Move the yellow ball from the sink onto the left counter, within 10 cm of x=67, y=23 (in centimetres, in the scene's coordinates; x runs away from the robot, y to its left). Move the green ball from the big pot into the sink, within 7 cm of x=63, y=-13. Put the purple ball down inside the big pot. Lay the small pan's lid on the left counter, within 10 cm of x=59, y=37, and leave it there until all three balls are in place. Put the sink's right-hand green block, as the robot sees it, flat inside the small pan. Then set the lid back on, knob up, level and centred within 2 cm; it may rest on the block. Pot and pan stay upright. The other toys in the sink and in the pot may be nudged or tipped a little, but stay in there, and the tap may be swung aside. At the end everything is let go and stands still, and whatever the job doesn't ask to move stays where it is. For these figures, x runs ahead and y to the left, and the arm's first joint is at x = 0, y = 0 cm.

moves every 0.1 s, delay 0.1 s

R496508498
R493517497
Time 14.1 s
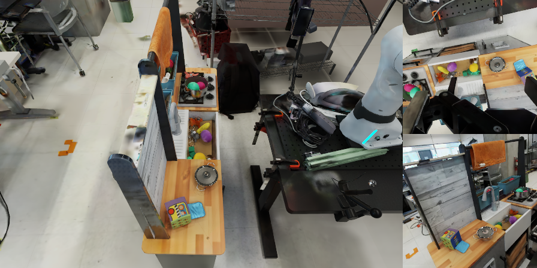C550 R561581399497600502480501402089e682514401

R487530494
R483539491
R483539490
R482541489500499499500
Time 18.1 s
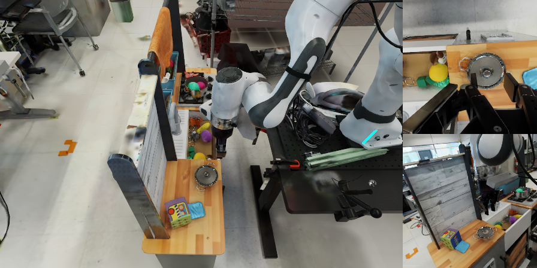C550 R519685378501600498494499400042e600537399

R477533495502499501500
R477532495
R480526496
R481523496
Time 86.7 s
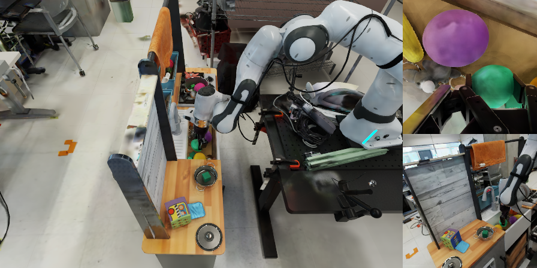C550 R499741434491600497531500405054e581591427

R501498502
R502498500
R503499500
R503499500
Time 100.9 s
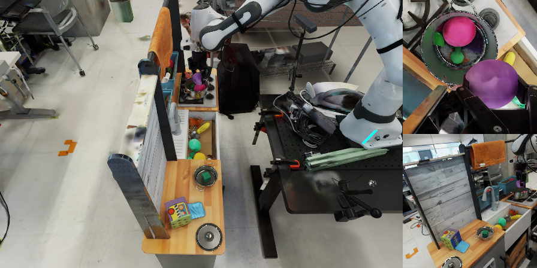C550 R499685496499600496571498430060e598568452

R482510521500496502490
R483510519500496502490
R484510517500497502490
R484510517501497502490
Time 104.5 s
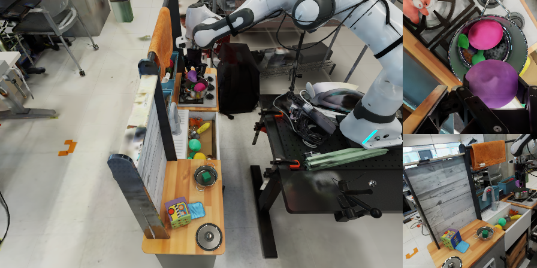C550 R493687504497600496575500434059e595582453

hold
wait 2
R500505499
R500509497
R501515496500499500490
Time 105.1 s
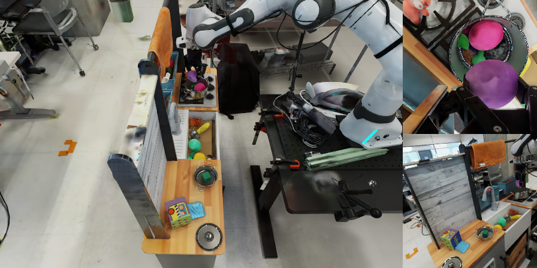C550 R493688504496600496575500434059e596582453

R501519496
R500523496501498500490
R499525497501497500490
R498527499
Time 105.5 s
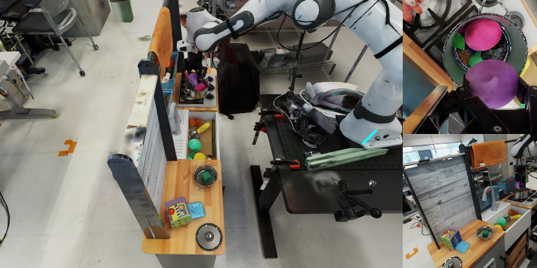C550 R495692502497600496576500435059e595583453

R496528500
R495527501500497501490
R493525502501497501490
R492519504
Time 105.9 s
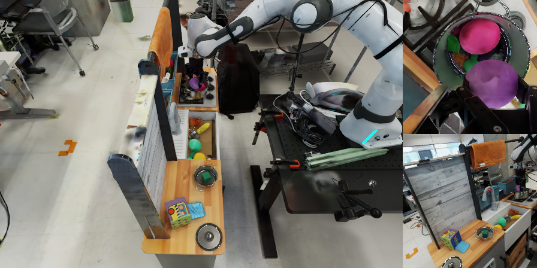C550 R496699501498600495577499436059e595585453

R490517504
R490516505
R490514505
R491515505
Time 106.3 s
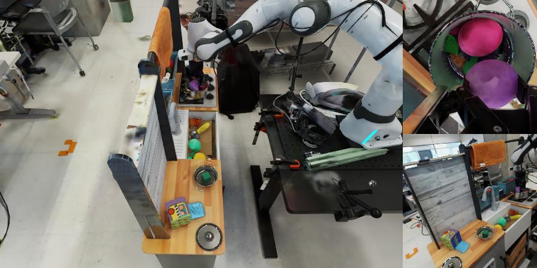C550 R496702501497600495577499436059e595588453

R492515505
R492515505
R492515505
R491514505
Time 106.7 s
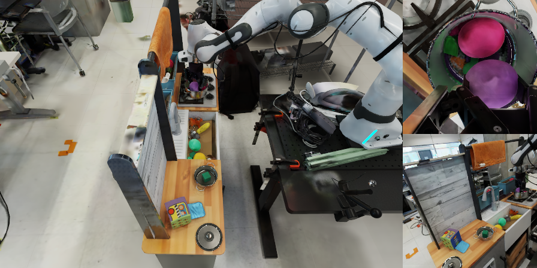C550 R496704501498600495577499436059e594590453

R491513505
R492511505
R492509504
R493508504
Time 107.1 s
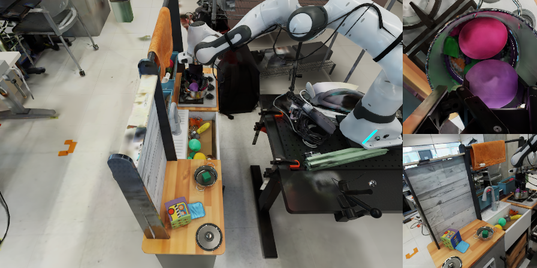C550 R495705501497600495577499436059e594592453

R493507504
R493507505
R493505505
R492500507
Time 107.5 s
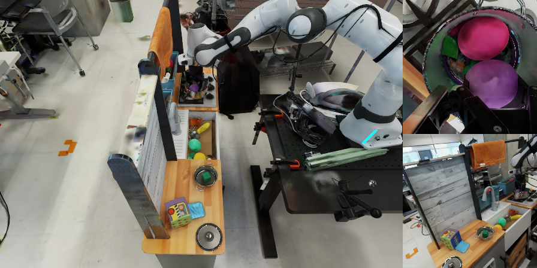C550 R495708500498600495578499438059e594594452

R492494508
R494490509
R497491507
R499493504
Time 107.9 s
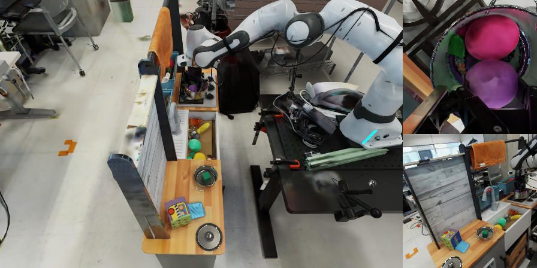C550 R493708502497600497578501438059e593597451

R501497500
R502500498
R502501497
R502501497
R502501497
R502501498
R501500498
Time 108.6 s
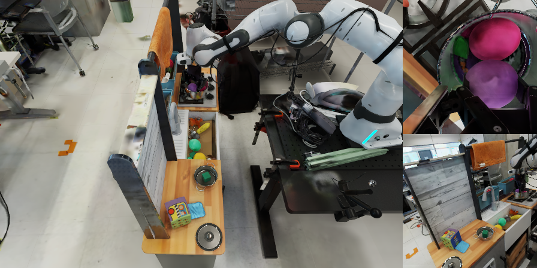C550 R493707502497600497578501438059e593597451

hold
hold
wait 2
R500499500499500500516
R500499500499500500516
